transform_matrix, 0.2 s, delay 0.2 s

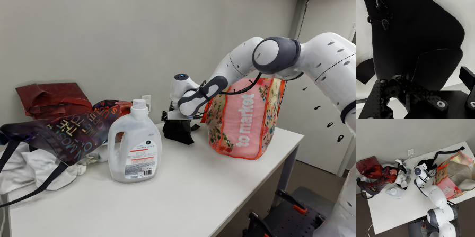R 824 -22 68, 41 -23 -88, 46 89 -2, 89. Camera 35 579 440, 74 -60 -32, -61 -79 7
matrix: -0.788 0.464 0.406 0.824 0.404 0.886 -0.229 -0.022 -0.466 -0.016 -0.885 0.068; gripper: 0.089

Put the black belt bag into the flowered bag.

matrix: -0.788 0.442 0.429 0.860 0.387 0.897 -0.214 -0.030 -0.480 -0.002 -0.877 0.022; gripper: 0.085
